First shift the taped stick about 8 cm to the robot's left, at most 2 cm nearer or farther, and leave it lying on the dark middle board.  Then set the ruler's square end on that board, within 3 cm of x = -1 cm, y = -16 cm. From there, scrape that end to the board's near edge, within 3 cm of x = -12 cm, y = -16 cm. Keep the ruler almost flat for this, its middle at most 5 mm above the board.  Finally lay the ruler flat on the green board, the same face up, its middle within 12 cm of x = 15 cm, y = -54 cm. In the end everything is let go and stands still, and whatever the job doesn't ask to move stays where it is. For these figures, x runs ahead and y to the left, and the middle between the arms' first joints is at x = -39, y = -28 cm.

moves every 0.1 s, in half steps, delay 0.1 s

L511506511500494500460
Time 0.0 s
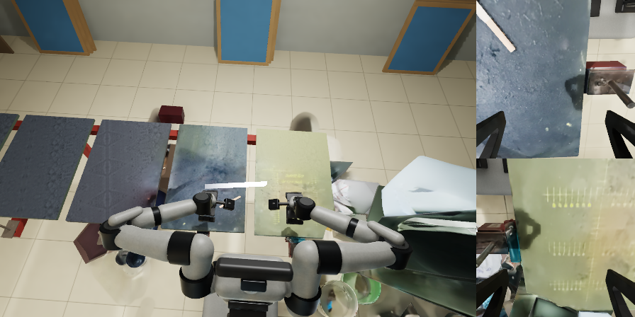C560 R560794348500600502507498600089e611707290 L472796352501600498492498400090e412708306

L520516521500486500460
L537524533500478500460
L545532533498470500480
L549532534500468498500e543566559
L545534531500468498500e544566549
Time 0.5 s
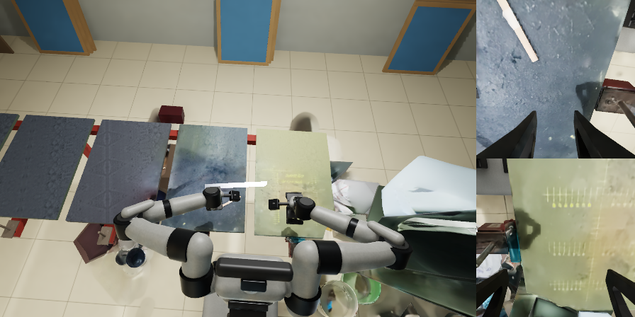C560 R560794348500600502507498600089e611707290 L477799359500600499508499400033e416718315

L539534533500468500500
L541536531500468500500
L540542521498470500500
L535542515498474500500
L525532518500480500500
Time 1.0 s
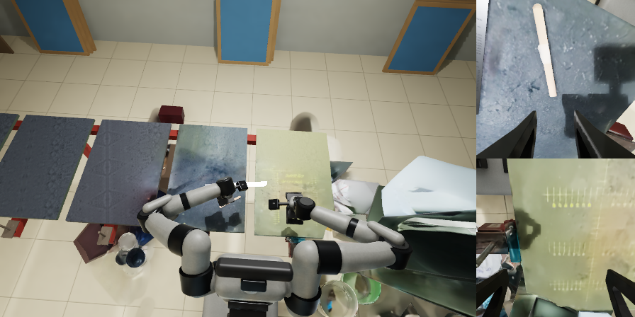C560 R560794348500600502507498600089e611707290 L488808368500600500539500408033e428736326

L513518511500490500500
L508520505498494500500
L506522506
L506522506498494500500e513498509
L506518506e511492509
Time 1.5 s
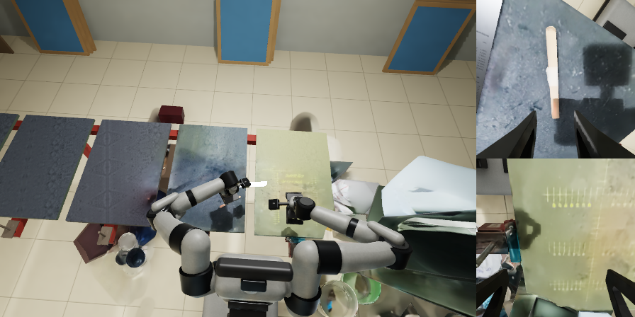C560 R560794348500600502507498600089e611707290 L492813372500600500546500411033e434741329

L505512508
L507508508
L504510506502498500500
L502512506
L502512504e509476511
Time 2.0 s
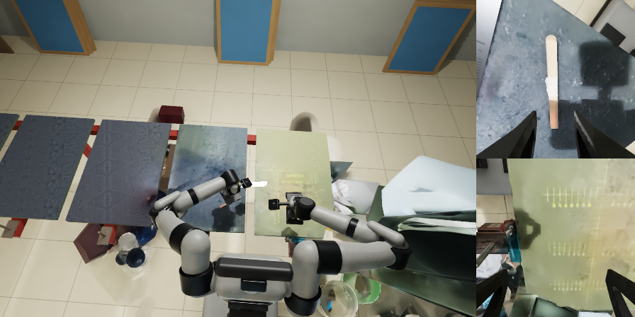C560 R560794348500600502507498600089e611707290 L493815373500600500548500412033e436740330

L500512504500496500500e509468513
L497502508
L501494514
hold
hold
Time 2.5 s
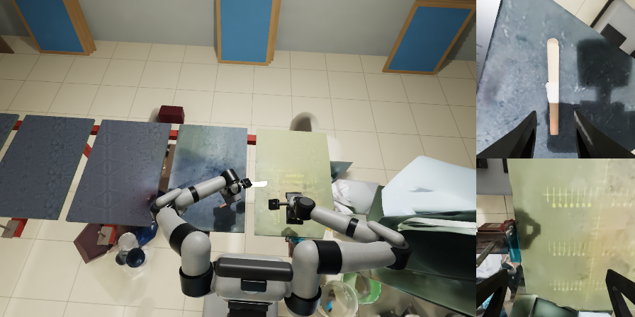C560 R560794348500600502507498600089e611707290 L493817373500600500549500413033e438737332

hold
L502514504
L502524504
L502524502
L502518498e511484509
L504518494e511480509
L498510502
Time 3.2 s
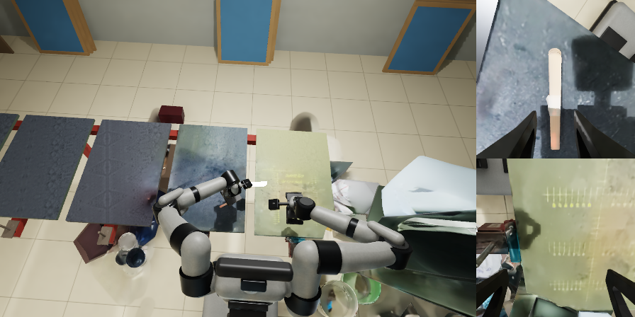C560 R560794348500600502507498600089e611707290 L494822373500600499549499413033e439737333

L501504512
L500508504
L500512500
L500512500e508490505
L498512498e508486505
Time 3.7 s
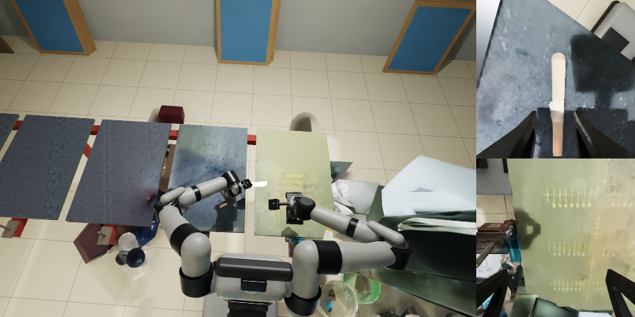C560 R560794348500600502507498600089e611707290 L494823374500600501549500413033e441736333

L498504500
L498500504
hold
hold
L500500502500500500494
L498500502500500500494
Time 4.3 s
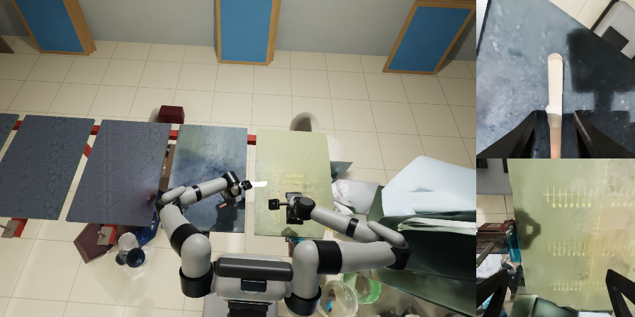C560 R560794348500600502507498600089e611707290 L494825374500600500549500413033e441734334

L500500500500500500488
L500500498500500500488
L500500498498500500488
L498502498498500500491
L500500500500500500493
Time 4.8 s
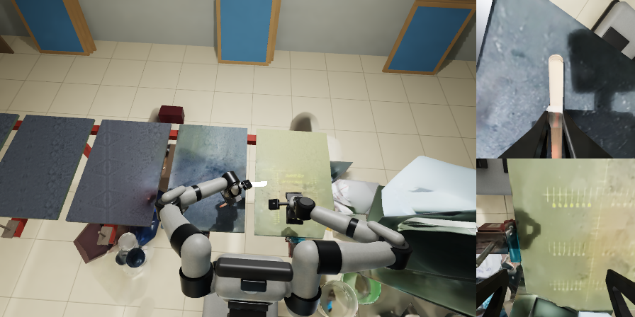C560 R560794348500600502507498600089e611707290 L494824374500600500549500413011e442734334

L500500498500500500495
L500500498500500500495
L500500498500500500495
L500500498500500500504
hold
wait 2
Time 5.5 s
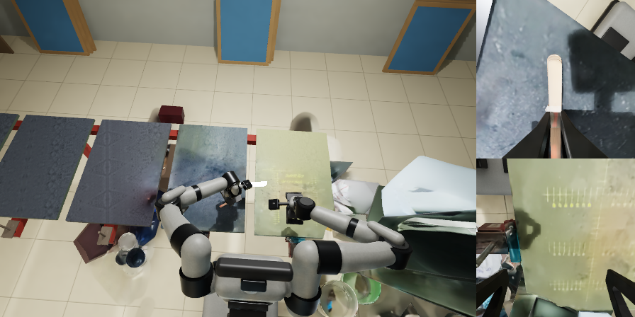C560 R560794348500600502507498600089e611707290 L495824374500600500549500413009e441734334

hold
L500492502
L498482502
L470476502
L437470509
L442478509
L450496508e481466491
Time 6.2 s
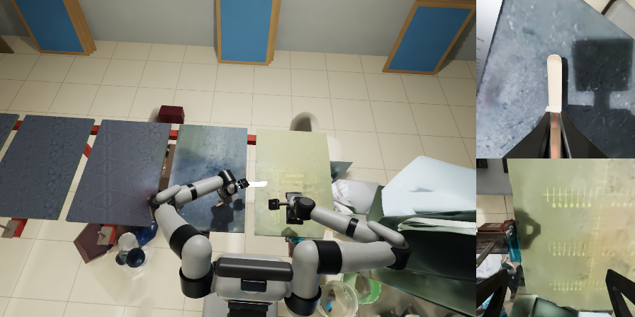C560 R560794348500600502507498600089e611707290 L489820374500600500549500413009e437729333

L458504503e485472491
L452502508
L453502512
L468500507
L480502500
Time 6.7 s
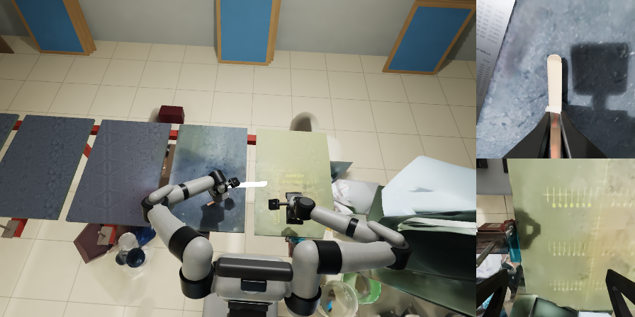C560 R560794348500600502507498600089e611707290 L479820375501600501549500413009e433724330

L484506503
L490510505
L490514501
L490514499
L492512501
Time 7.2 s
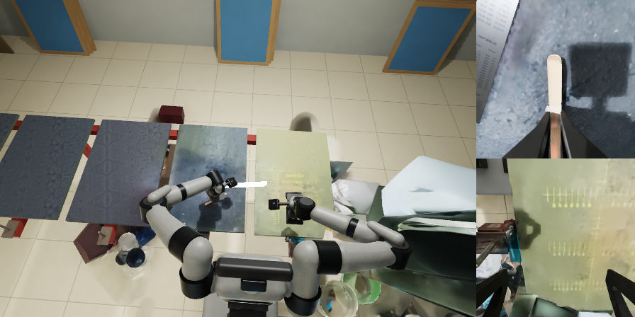C560 R560794348500600502507498600089e611707290 L477821376500600501549501413009e432723330

L490512499
L492514497
L494512496
L494510496
L496506496
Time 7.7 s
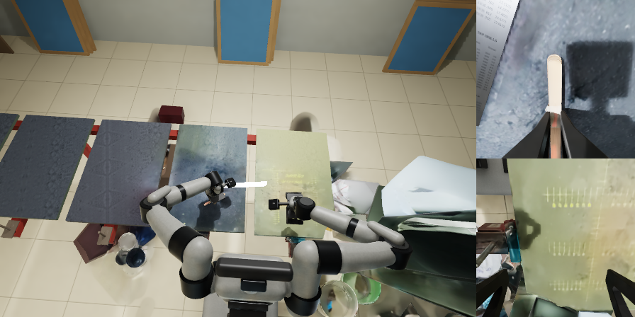C560 R560794348500600502507498600089e611707290 L475823377500600502549501413009e432724330

L496504498
L496504496
L496504498
L498502498
hold
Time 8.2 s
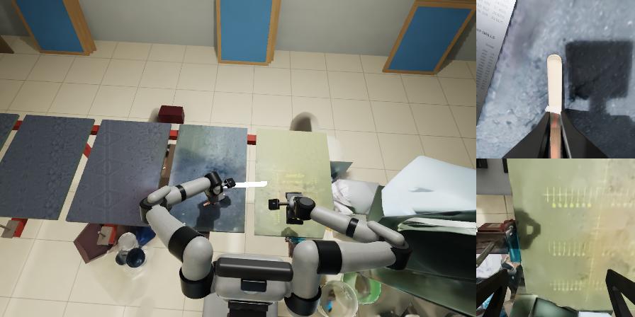C560 R560794348500600502507498600089e611707290 L475823376500600501549501413009e432724329

hold
hold
L500500500500500500530
L500498500500500500530
L502482502500500500520
L504466504
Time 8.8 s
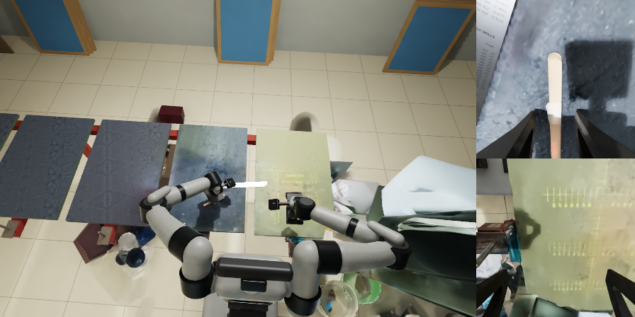C560 R560794348500600502507498600089e611707290 L475823376500600501549501413036e432723330

L520448521500514500500
L531436540500526502500
L544452555502536502500
L559474560504540500500
L556490552502538500500
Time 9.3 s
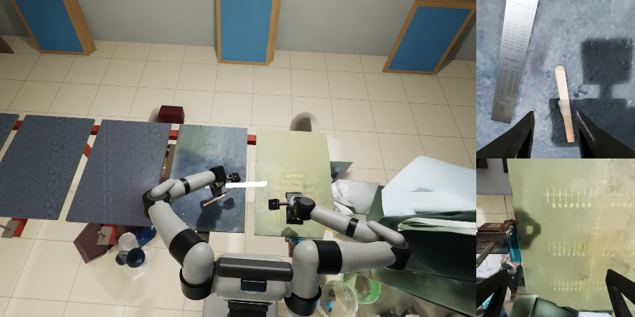C560 R560794348500600502507498600089e611707290 L480814383500600500532500405038e437716332

L550496544502532500500
L539496537502526500500
L533496532502516500500
L526502524502508500500
L524504520502506500500
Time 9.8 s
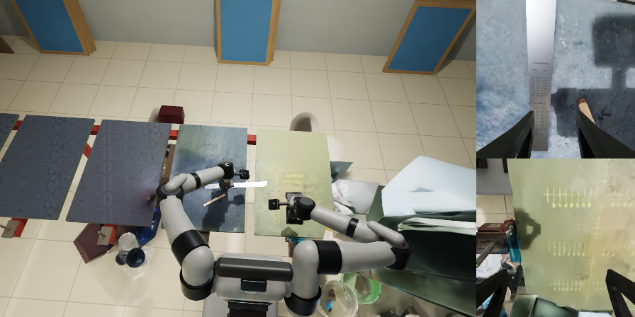C560 R560794348500600502507498600089e611707290 L489814392500600500511500401038e446715337

L521504516500506500500
L519504513
L517504509500504498500
L517502507
L513500509
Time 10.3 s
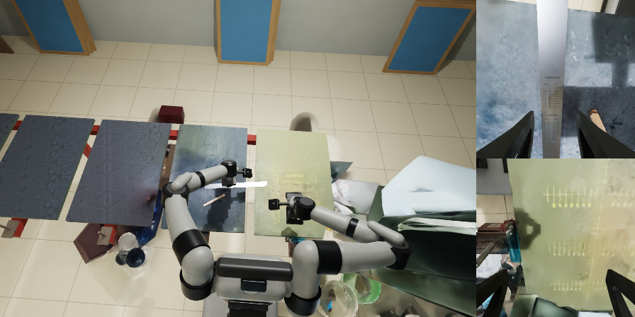C560 R560794348500600502507498600089e611707290 L492816395500600500507500400038e450716338

L515500509502502500500
L515500509502504500500
L515500507
L508500503
L506500502
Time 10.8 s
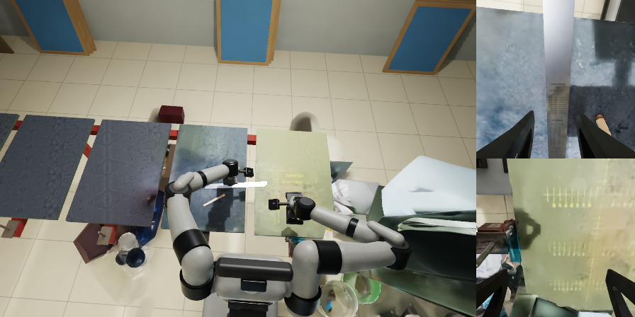C560 R560794348500600502507498600089e611707290 L494816396499600501505501400038e452717339

L506498502
L506498504
L506498504
L506498502
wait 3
L500514498
L498524496
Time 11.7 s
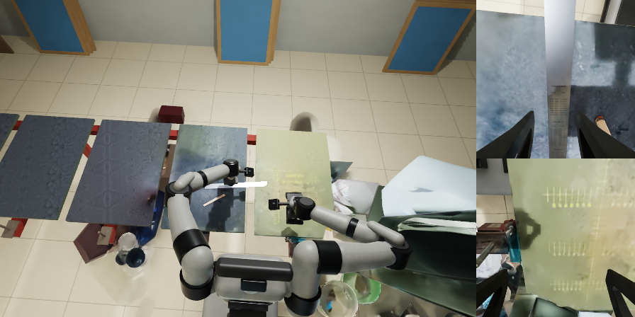C560 R560794348500600502507498600089e611707290 L494816397500600501505501400038e452717339

L498528496
L498520500
L498514502502502500500
L498514504
L496514504
